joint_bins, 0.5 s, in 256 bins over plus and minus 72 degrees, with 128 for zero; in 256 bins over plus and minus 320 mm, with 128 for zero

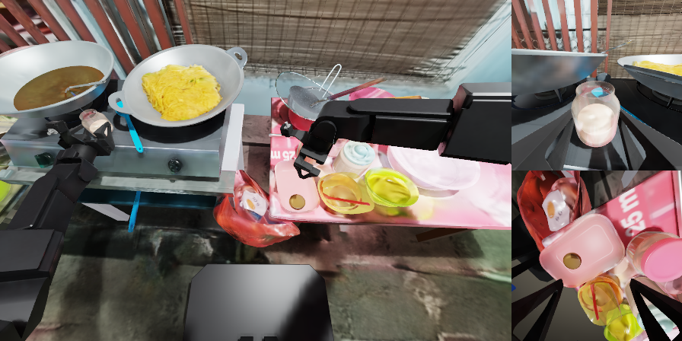R joints -67 34 99 -90 -72 1 68, 527 -135 14, -3 4 -100, 88 -48 -4, 99. L joints 12 -35 2 57 30 -17 15, 634 506 44, 100 5 0, 5 -100 0, 61. Torso joints 80. Base. Camera 218 27 491, 51 -1 -86, 0 -100 1

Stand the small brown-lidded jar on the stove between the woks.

113 110 137 194 167 226 83 255 128 128 128 128 127 128 128 106 128 128 128 128
